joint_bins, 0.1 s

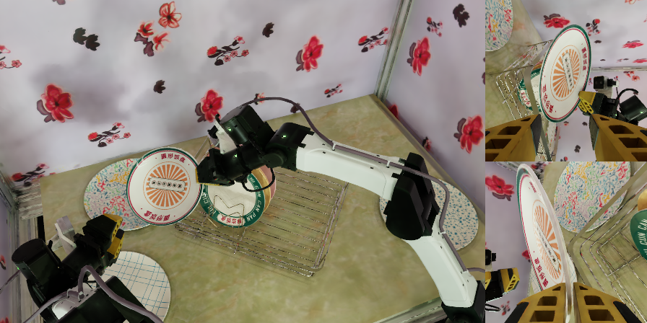R joints 40 130 125 -37 -15 47, 439 124 210, 38 67 -64, 15 -73 -67, 4. L joints 26 95 46 27 76 -65, 387 319 194, 64 -76 -10, 2 -11 99, 41. Camera -196 262 964, 64 -24 -73, -35 -94 0

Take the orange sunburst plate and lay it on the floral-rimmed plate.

128 129 128 130 128 130 0 127 128 128 129 127 127 115
